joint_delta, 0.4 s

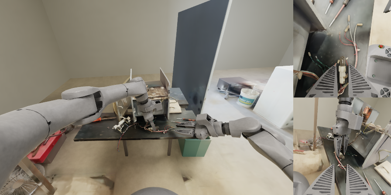R joints -71 -41 -4 -100 8 -8 57, 412 -130 92, 47 75 -47, 88 -39 26, 32. L joints -2 13 82 -54 -16 47 -57, 494 13 22, 11 -25 -96, -97 -25 -5, 31. Base. Camera -118 26 615, 87 4 -50, 4 -100 -2

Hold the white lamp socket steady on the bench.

R500500500500500500500501 L501500500499501500501499 B500500500
